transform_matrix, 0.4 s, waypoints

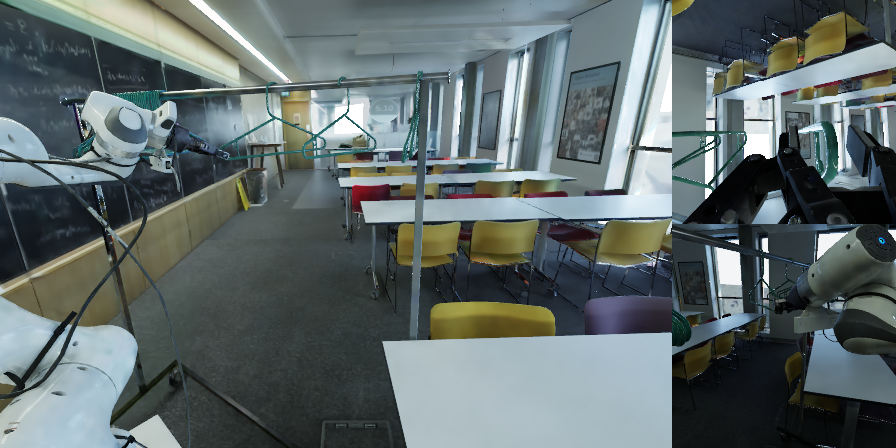R 499 411 653, 90 -10 -42, 11 99 0, 42. Camera -21 -535 731, 70 65 -29, 67 -74 -3
matrix: -0.416 0.110 0.903 0.499 0.046 0.994 -0.100 0.411 -0.908 0.000 -0.419 0.653; gripper: 0.042

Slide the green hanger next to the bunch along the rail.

matrix: -0.400 0.080 0.913 0.503 0.027 0.997 -0.075 0.416 -0.916 -0.006 -0.401 0.652; gripper: 0.000
